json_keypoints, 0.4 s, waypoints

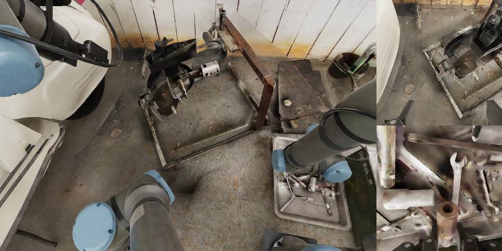R 349 -503 53, -18 -48 -86, 93 -36 0, 24. L 372 346 603, 46 -1 -89, 3 -100 2, 88. Camera 33 4 944, 48 14 -87, 17 -98 -7
{"right": {"points": [370.6, -445.8, 155.8, 328.1, -494.9, 52.5, 369.4, -511.0, 52.7]}, "left": {"points": [316.9, 347.5, 709.3, 373.6, 292.7, 604.1, 370.5, 400.2, 601.5]}}

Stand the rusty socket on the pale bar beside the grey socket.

{"right": {"points": [391.9, -386.8, 282.9, 379.1, -419.2, 167.6, 396.9, -428.1, 169.9]}}
